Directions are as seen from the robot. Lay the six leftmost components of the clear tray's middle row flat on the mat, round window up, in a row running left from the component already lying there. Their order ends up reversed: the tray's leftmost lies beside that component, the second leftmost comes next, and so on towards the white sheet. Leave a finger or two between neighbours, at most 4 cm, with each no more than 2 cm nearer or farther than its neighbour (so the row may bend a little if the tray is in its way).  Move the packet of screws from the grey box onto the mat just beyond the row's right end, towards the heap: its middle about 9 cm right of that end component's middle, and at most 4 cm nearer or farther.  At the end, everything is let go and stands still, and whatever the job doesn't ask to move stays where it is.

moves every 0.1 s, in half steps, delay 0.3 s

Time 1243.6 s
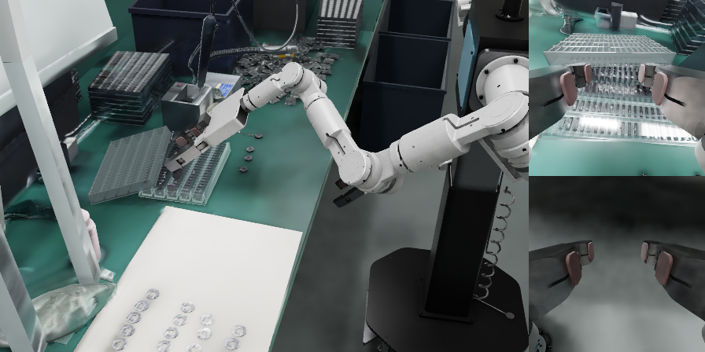C536 R576900771427567515519499598101e710772723 L436773653425565513513496599102e558732572 E500528

L506500499500500502500
L504498499
L506500501
L506498501500500502500
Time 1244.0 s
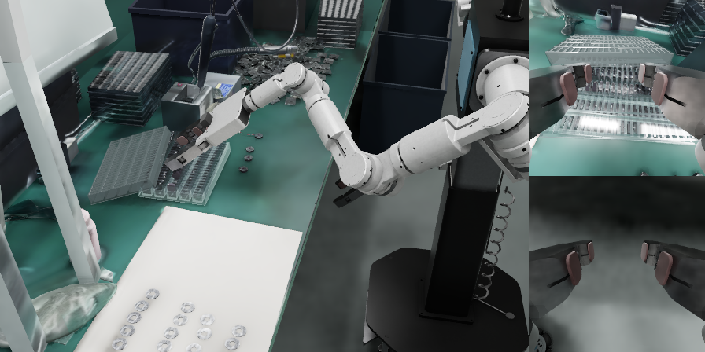C536 R576900771427567515519499598101e710772723 L437773653424563513513495599102e559733571 E500528

hold
L504500499498502502500
L504500499499502504500
L504502499
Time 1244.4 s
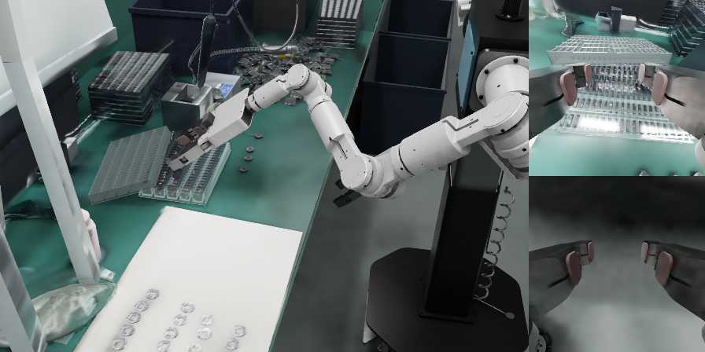C536 R576900771427567515519499598101e710772723 L438773653423562513513495599102e559735571 E500528

L506504499501500504500
L506502501
L506504501
hold
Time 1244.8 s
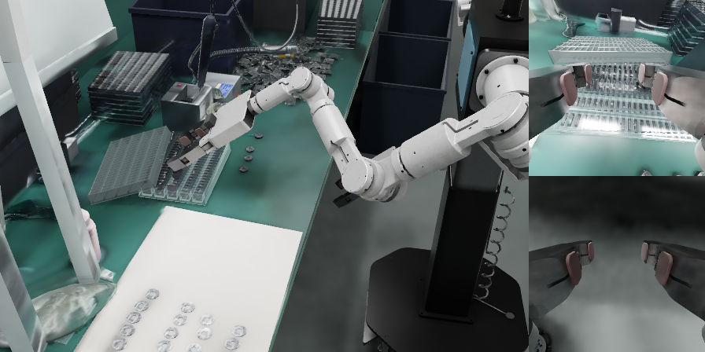C536 R576900771427567515519499598101e710772723 L439773652421560513514496599102e560737569 E500528

Le507508503
Le507508503
L503502504
hold
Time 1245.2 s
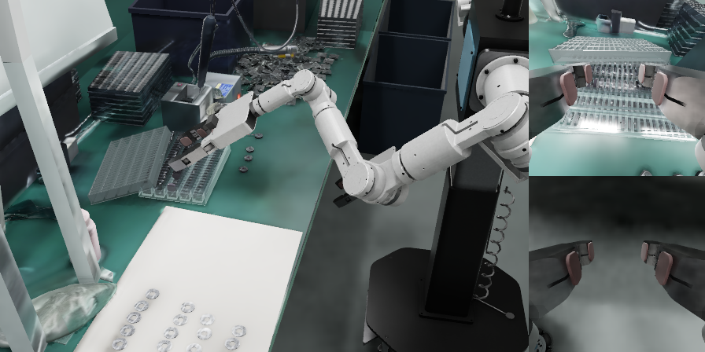C536 R576900771427567515519499598101e710772723 L439773652421560513514496599102e561738569 E500528

hold
hold
L498500502
L498504502
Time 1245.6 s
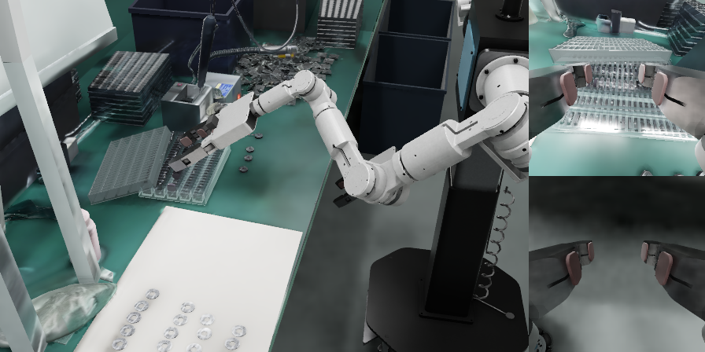C536 R576900771427567515519499598101e710772723 L439773653421560514514496599102e561739569 E500528

L496504501
hold
L500504500
L500504502
L498504500
L500504500
L500506500
L500506500
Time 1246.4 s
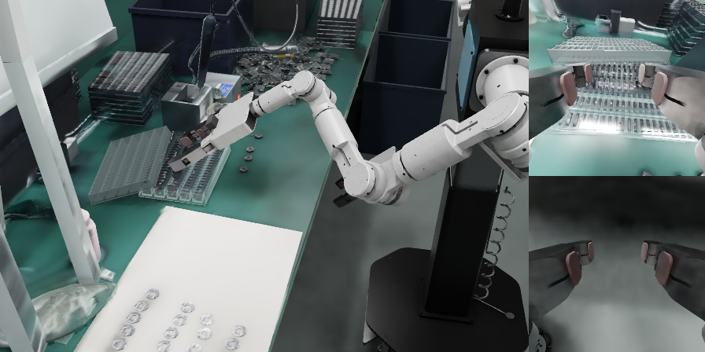C536 R576900771427567515519499598101e710772723 L439774653421560514514496599102e561739569 E500528

L500506500
hold
L500504500
L500504500
